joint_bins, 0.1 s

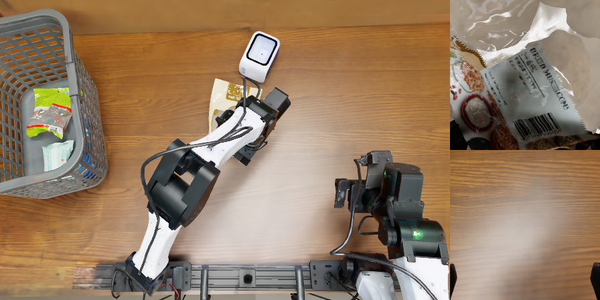R joints -4 41 35 -52 -3 -3, 206 -259 143, 56 1 -83, 1 -100 0, 99. L joints -39 127 96 -58 -9 -93, 348 -2 31, 12 10 -99, 80 -60 3, 83. Camera 33 34 904, 33 3 -95, -1 -100 -3

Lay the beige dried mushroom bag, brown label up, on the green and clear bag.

128 128 128 128 128 128 247 129 126 137 118 128 129 197
